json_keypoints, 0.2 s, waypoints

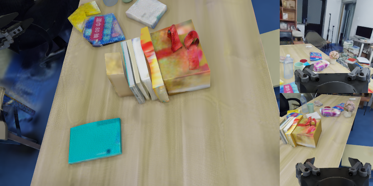R 298 -451 260, 75 30 -58, 37 -93 -1, 90. L 520 179 415, 79 -58 -21, -56 -81 16, 90. Camera 133 -212 710, 46 26 -85, 6 -96 -26
{"right": {"points": [207.8, -487.5, 329.7, 277.8, -400.0, 260.0, 318.4, -502.0, 259.1]}, "left": {"points": [425.0, 248.8, 440.2, 489.0, 134.5, 424.1, 550.2, 224.0, 406.6]}}

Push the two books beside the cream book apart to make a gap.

{"left": {"points": [438.0, 183.1, 437.7, 501.4, 69.2, 416.8, 560.0, 159.1, 393.6]}}
